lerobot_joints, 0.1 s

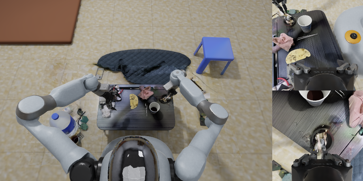R joints 1 53 -52 63 -17 10 -74, 567 -264 312, 1 0 -100, 81 59 0, 15. L joints 137 43 -77 -93 -50 3 53, 438 128 447, -12 -49 -86, -97 25 0, 96. Camera -16 -11 1585, 44 1 -90, 1 -100 -1
{"right_j1.pos": 0.8, "right_j2.pos": 53.1, "right_j3.pos": -52.4, "right_j4.pos": 63.2, "right_j5.pos": -17.1, "right_j6.pos": 9.6, "right_j7.pos": -73.9, "right_grip.pos": 15, "left_j1.pos": 136.8, "left_j2.pos": 42.8, "left_j3.pos": -77.2, "left_j4.pos": -92.9, "left_j5.pos": -49.9, "left_j6.pos": 3.1, "left_j7.pos": 52.9, "left_grip.pos": 94}

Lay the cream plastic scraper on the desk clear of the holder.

{"right_j1.pos": -0.3, "right_j2.pos": 45.9, "right_j3.pos": -54.9, "right_j4.pos": 77.9, "right_j5.pos": -17.5, "right_j6.pos": 6.3, "right_j7.pos": -73.1, "right_grip.pos": 0, "left_j1.pos": 136.8, "left_j2.pos": 42.8, "left_j3.pos": -77.2, "left_j4.pos": -92.9, "left_j5.pos": -49.9, "left_j6.pos": 3.1, "left_j7.pos": 52.9, "left_grip.pos": 95}
